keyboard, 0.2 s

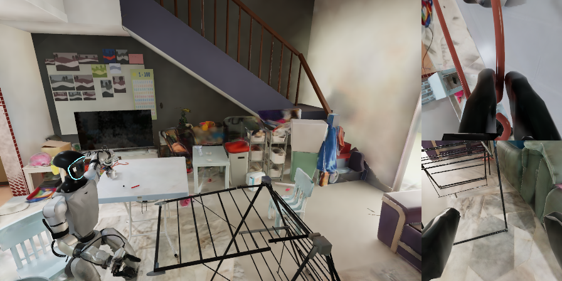R -371 891 783, 95 31 -6, -9 10 -99, 72. L -836 742 1556, -38 81 44, 78 54 -32, 7. Camera 907, 0 31 95, 100 0 0

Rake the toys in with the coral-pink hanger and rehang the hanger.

L> r1 x7
